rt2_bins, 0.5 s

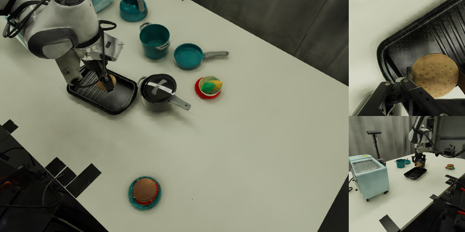R 558 -218 93, -1 0 -100, 54 84 0, 62. Camera 207 -657 845, 40 21 -89, 44 -90 -1

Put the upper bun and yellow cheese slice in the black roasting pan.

0 128 129 80 128 128 128 193
